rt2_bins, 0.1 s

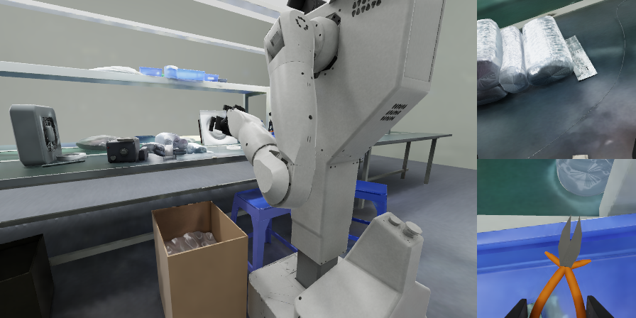R 803 -351 117, 69 8 -72, 5 -100 -6, 34. L 443 259 144, 94 3 -35, -8 -95 -30, 90. Camera -498 652 206, 86 -47 -20, -48 -88 0

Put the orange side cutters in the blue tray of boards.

0 126 124 120 128 128 127 198 128 128 128 128 128 128 2
